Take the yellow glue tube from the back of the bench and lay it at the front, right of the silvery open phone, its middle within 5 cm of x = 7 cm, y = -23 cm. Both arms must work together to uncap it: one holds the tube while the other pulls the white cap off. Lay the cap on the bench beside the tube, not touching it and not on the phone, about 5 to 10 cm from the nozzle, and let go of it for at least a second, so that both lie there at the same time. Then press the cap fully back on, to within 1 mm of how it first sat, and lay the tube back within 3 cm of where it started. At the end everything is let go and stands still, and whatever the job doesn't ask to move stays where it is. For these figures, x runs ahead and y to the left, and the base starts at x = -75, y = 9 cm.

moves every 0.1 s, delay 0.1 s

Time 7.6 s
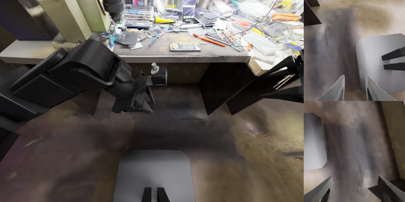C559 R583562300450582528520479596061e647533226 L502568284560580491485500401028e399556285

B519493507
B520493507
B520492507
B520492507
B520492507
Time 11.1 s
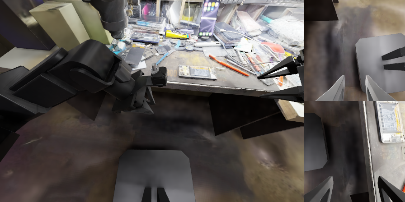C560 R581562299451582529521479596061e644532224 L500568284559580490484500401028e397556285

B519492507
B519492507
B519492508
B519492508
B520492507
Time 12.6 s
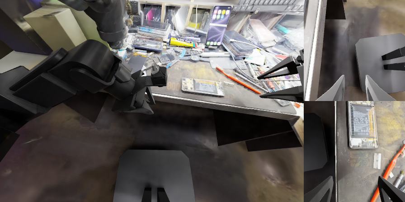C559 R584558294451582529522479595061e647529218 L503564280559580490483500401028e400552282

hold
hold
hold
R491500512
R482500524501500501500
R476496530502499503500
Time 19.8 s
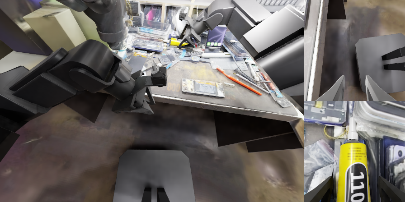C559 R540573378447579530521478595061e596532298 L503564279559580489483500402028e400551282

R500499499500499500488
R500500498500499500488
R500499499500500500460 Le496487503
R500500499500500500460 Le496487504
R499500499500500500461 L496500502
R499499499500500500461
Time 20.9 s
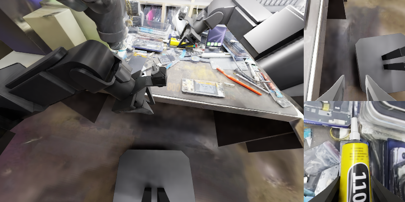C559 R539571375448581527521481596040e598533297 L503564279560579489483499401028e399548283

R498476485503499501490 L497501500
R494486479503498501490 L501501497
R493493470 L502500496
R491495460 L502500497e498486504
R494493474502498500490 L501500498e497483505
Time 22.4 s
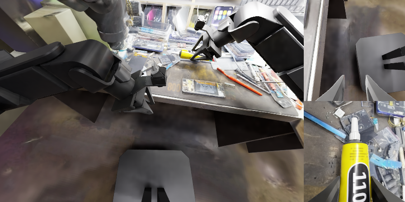C560 R542568344447580528520479596040e621545277 L500567283559581491485499401028e396542289

R529496473 L543497508500503496500
R522497483 L530499511
R519495482501501500490 L528500514
R521494479 L533500514501499499500
R529496473 L543498514501501497500
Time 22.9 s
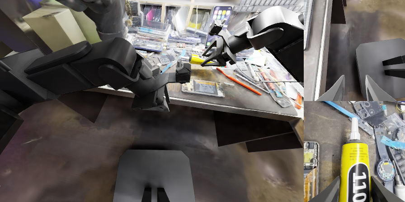C559 R555565329447580529521479595040e632540262 L518563281561578488481499402028e411542295

R522497483 L529499511
R519495483 L528500513e526494516
R521495479501500501490 L534500515500499499500e531493517
R530497473 L543498515
R522497482 L529500513501499499500
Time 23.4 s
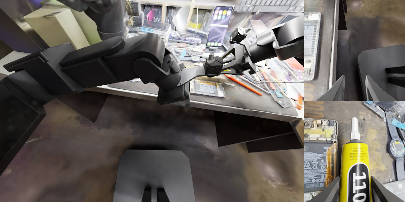C559 R567565318448580530523480595040e640535248 L533563284563576486480499402028e426543302

R519496483501501500490 L529500513501500499500
R520495479 L533500513501500499500
R531498473 L543499515501500498500
R523496484501502498490 L530500511
R521497485502502498490 L528502512
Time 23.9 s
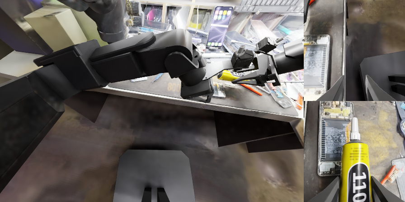C559 R578565308448580530525480595040e646525232 L547562287565574485479499402028e440543306

R521497480 L532502513501499499500
R532499472500501497490 L540501513e537500506
R523497483500501497490 L527502511
R519501484 L525504509
R514504484 L525505508501499499500
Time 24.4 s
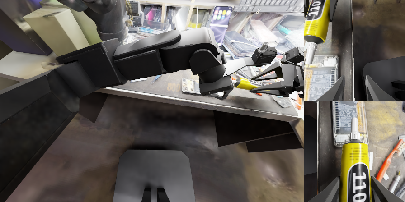C559 R586564299446578532525478594040e648511220 L559563290566574485479500402028e451544307

R522507480499501497490 L528505507
R517503487500501497490 L521506505
R509507489 L518507504
R504509492 L517507504
R503509493 L517506503
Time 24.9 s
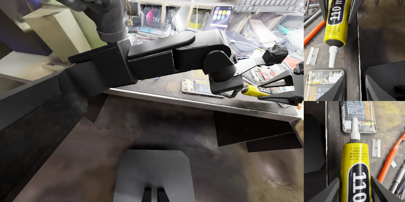C559 R592568293448579532525478594040e647501216 L567564291567573486479500402028e458544308

R503507495 L514505503
R503506495 L512505504
R503506495 L512505503
R503506495 L513505502
R503505495 L513505502
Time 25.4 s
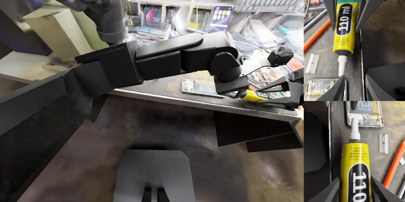C559 R593572292448579532525478594040e647500216 L571565292567573486479500402028e462544307

R503503497 L510504502
R502500498 L507503502
L505503502
L505503502
L503501501e503493502
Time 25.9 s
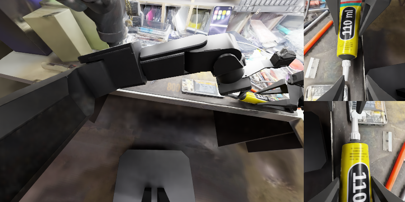C559 R593572291448579532525479594040e646499216 L573566292567573486480500402028e464543307

hold
hold
L500498501
hold
hold
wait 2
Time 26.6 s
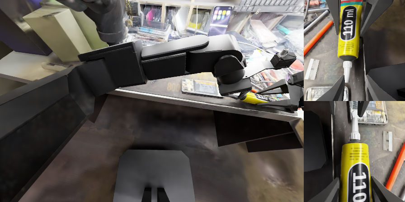C559 R593572291448580532525478594040e646499216 L573566292567573486479501402028e464542308

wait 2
R500502500
R500504500
R500506500
R499507499
R498507499
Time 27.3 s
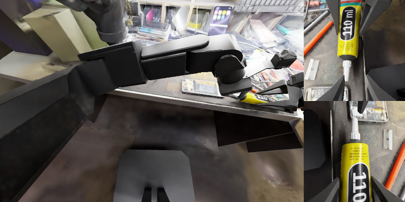C559 R594573291449580533525477594040e646499216 L573566292567573486479501402028e464542308

R498508499
R498508499
R497509500
R497510500
R500500500500500500490
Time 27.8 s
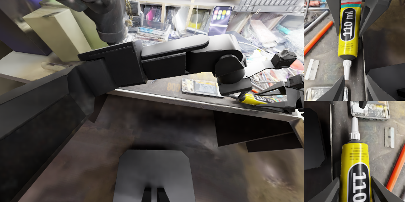C559 R594575291450580533524476594040e646499216 L573566292567573486479500402028e464542308

R500500500
hold
hold
R500500501500500500517
R500499501500500500517
R500500501500500500522
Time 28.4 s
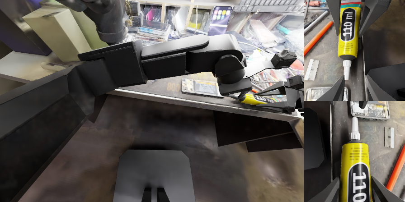C559 R594575291450580532524477594052e646499216 L573566292567573486479500402028e464542308

R499500501500500501510
R499500501500501501505
hold
hold
hold
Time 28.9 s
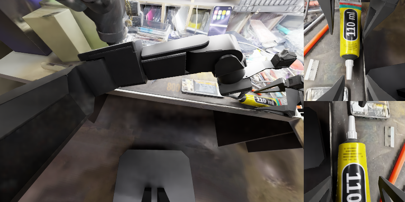C559 R594575291450580533524476594062e646499216 L573566292567573486479500402028e465542308

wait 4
R500500498499499501494 L506505502
R500500496498498501494 L510510503
R501500498 L510511503
R502500501500499501495 L510509501
R502500502500500501495 L509509500
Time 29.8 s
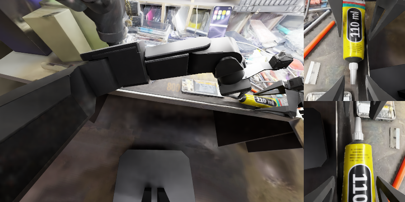C559 R593575289448580530522479595054e646499216 L576569294567573487480500402028e466542308

R503501502 L509509500
R501501502 L508509499
L506506498
R501500501500500500460 L505507497e505497500
R500500501500500500460 L505508497e505498500
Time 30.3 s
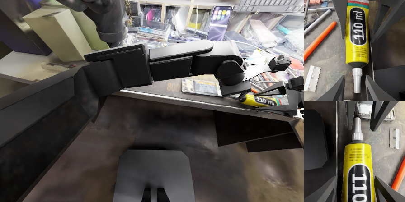C559 R594575290448580530522479595042e646499216 L578572294567573486480500402028e468543307

R500500501500500500460 L504509498
R499499501500500500460 L505502499
R500499500500500500460 L504501497
R500500500 L503500497
L503500497
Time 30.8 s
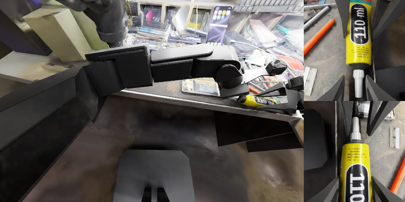C559 R594575290448580530522479595041e647499216 L579574294567573486480500402028e469542307

L503500498
L503500497
L502500498
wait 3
L501500498500501500491
L501501496500501500491
L500501497500500500476
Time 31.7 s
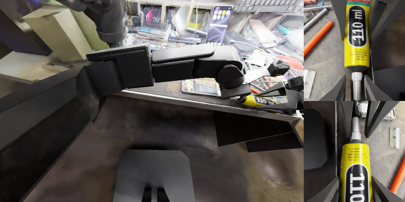C559 R594575290448580530522479595041e647499216 L580574293567573486479501402018e470542307

L500501498500500500482
L499500498499500500488
L499500498499500500488
L499500498499500500488
L493500500
L486500501
L479500503
L472500505
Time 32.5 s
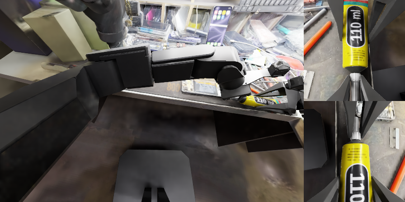C559 R593575289447579529522479595041e647500216 L578574292567573486479501402013e468543307

R505500501 L472500512500498499490
R506500501 L477500518500496497490
R506500501 L498496521499493493490
R505500501 L513495524499491491490
R505500501 L514497520499493494490
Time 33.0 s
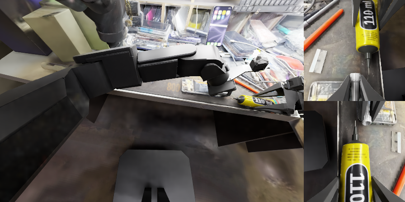C559 R592575289446579529521479595041e647500217 L573573300573567490486501401013e461545307

R505499501500501499519 L517500517499494497490
R504498501500501499519 L519499512499495496490
R502498500500500499518 L519500510499496496490
R496497498 L512502508499497498490
R494497498 L510501506
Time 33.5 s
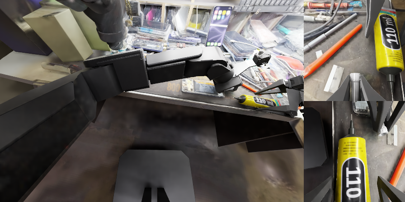C559 R595575290449581530523479595059e647499216 L582574304577563495493500400013e466547306

R494497498 L509500503
R494498498 L509501501
R494497498 L508502501
R495498498 L507503502e507494501
R496498499 L508502501e508493501
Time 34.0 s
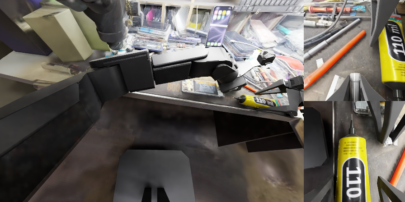C559 R595575290449581530523479595059e647499216 L586575305578562495494500400013e470547305

R497499499 L507503500
R497499499 L505497502
R498500499 L502498502
R498499499 L500498503
L500498503
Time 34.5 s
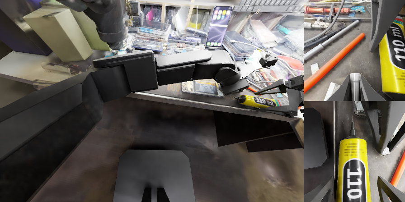C559 R595575290449580530522479595059e647499216 L587576304578563495494500400013e472546305

L500498503
L500497503
L500498502
hold
hold
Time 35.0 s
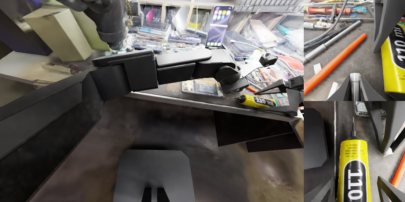C559 R594575290449580530522479595059e647499216 L587575305577563496494500400013e472546306

L500501500
L500503499
L500505499
L500507499
L500508500
L499508500
